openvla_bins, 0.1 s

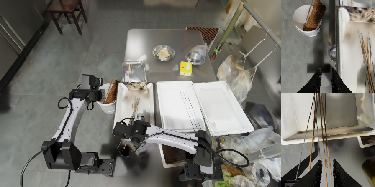R -29 221 807, -5 21 98, 98 19 1, 19. L -230 12 879, 13 1 99, 99 -2 -13, 18. Camera 951, 0 -55 -84

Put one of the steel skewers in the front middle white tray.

121 130 129 128 128 129 52 125 132 123 125 129 128 47
